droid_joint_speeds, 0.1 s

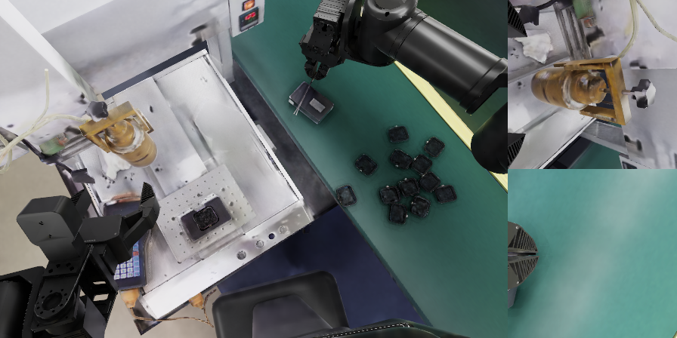R joints -85 -30 91 -58 -169 21 -78, 587 -208 52, 5 -5 -100, -64 -77 0, 3. L joints 3 48 22 -152 127 61 79, 371 233 211, 80 -12 -59, -13 -99 2, 94. Camera 208 38 754, 25 -6 -97, -23 -97 0

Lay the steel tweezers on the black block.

[0.18, 0.01, -0.32, 0.03, 0.18, 0.04, -0.12, 1.00, 0.00, 0.00, 0.00, 0.00, 0.00, 0.00, 0.00, 0.00]
